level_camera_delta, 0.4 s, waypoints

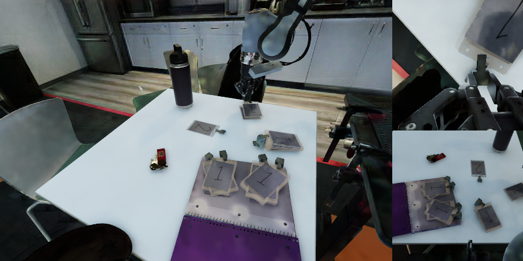R 203 432 789, 1 100 5, -91 2 -41, 20. Camera 467, -5 61 79, 100 7 0

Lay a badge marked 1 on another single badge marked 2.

R496509505499497500480
